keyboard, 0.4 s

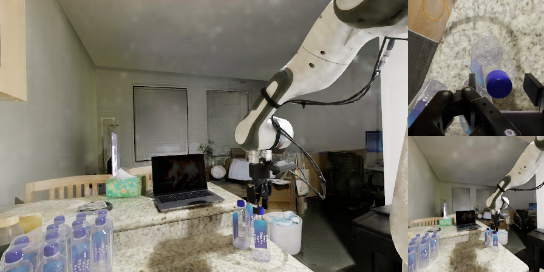R 195 264 713, 1 100 0, -70 1 -71, 61. Camera 439, 0 -1 100, 100 3 0

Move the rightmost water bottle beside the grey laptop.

> s1 x60
